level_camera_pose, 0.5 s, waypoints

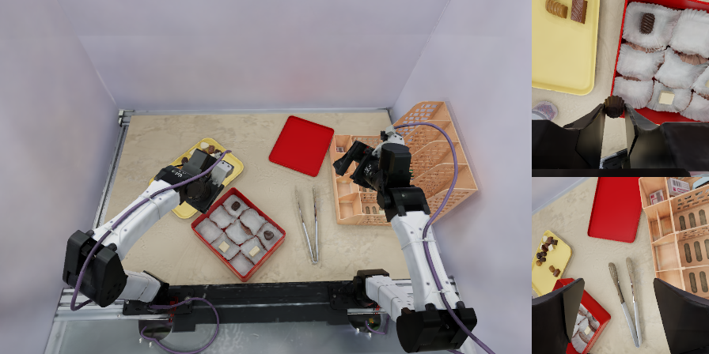R 258 728 461, -14 56 82, 89 42 -14, 87. L -174 849 399, 13 93 34, 83 8 -55, 26. Camera 979, 2 86 51, 100 -2 0
R564682365486556582589542486087 L457712350513593534583508445026

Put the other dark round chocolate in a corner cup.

L460727342520591535577508437012
